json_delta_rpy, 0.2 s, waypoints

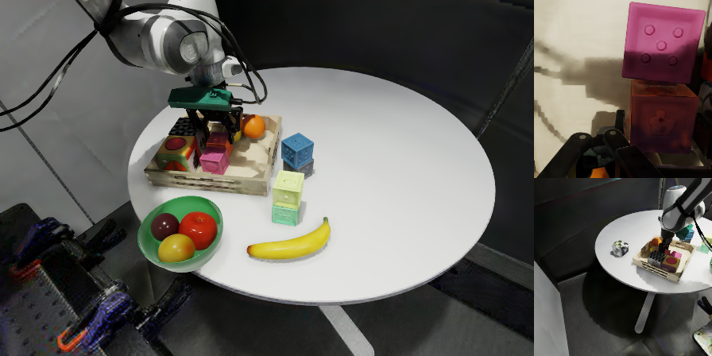R 612 79 52, -1 -1 -100, -46 89 0, 63. Camera 214 -417 498, 55 47 -69, 62 -79 -4

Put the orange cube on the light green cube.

{"arm": {"position": {"x": -0.7, "y": 0.8, "z": -1.3}, "rotation": {"roll": 0.6, "pitch": -0.5, "yaw": 0.7}}}
